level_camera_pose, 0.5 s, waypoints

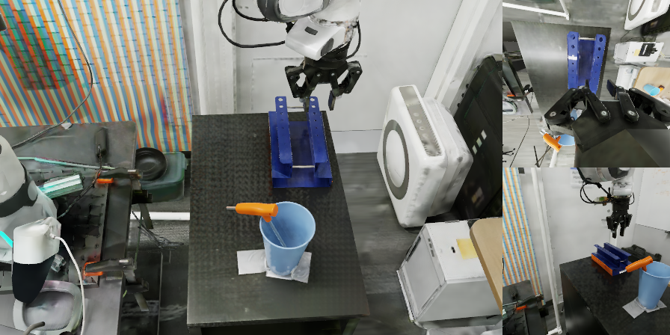R 137 648 671, 1 100 0, 99 -1 10, 46. Camera 804, 1 78 62, 100 -1 0
R534662418501600500599499510046

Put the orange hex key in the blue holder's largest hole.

R514650385521597485575494565046
